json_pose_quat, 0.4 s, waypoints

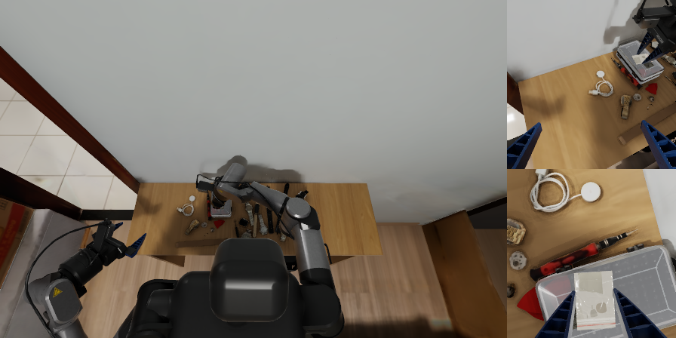R 423 127 70, 6 33 -94, 98 -19 0, 38. L 239 402 256, 74 -34 -58, -39 -92 4, 101. Camera 42 -38 1143, 45 0 -89, 0 -100 0
{"right": {"position": [0.423, 0.127, 0.070], "rotation": [0.109, -0.761, -0.625, -0.132], "gripper": 0.038}, "left": {"position": [0.239, 0.402, 0.256], "rotation": [0.110, 0.873, -0.169, 0.444], "gripper": 0.101}}

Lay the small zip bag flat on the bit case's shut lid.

{"right": {"position": [0.423, 0.128, 0.064], "rotation": [0.110, -0.761, -0.626, -0.131], "gripper": 0.035}}
